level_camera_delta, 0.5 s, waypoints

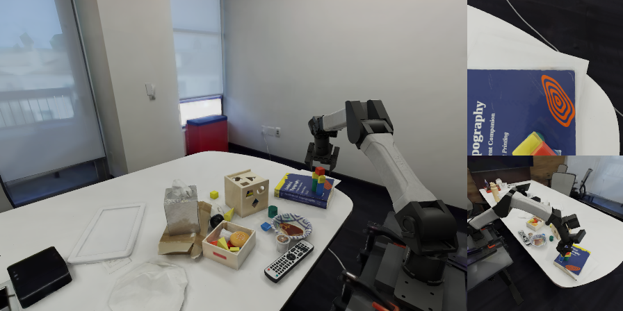R 371 450 970, 28 83 49, 88 -1 -48, 74. Camera 602, -1 36 93, 100 2 0

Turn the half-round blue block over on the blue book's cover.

R467433465503480498499
